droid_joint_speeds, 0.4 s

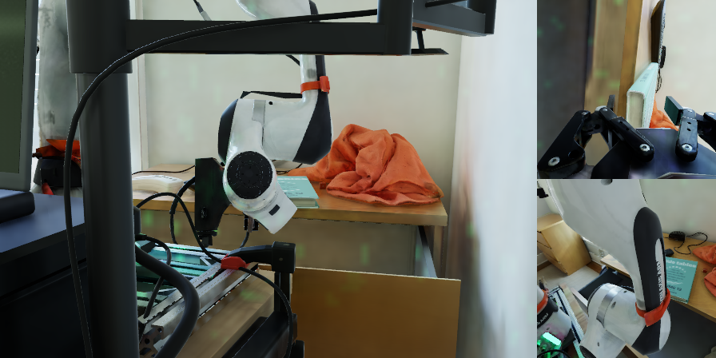R joints -39 31 -8 -156 114 102 -95, 385 -114 18, 87 35 -34, 31 13 94, 67. Camera -666 -543 280, 92 34 -19, 35 -94 1

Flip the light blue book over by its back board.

[0.01, -0.02, 0.00, -0.01, 0.01, 0.02, 0.00, 0.40]
